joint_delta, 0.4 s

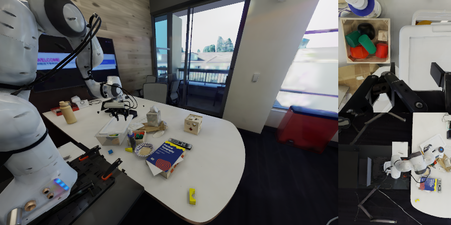R joints 0 24 19 -132 -16 153 0, 483 193 211, -1 0 -100, -52 85 1, 60. Camera -6 -540 655, 78 45 -44, 49 -87 -1

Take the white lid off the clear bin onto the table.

R497499498501493505494499
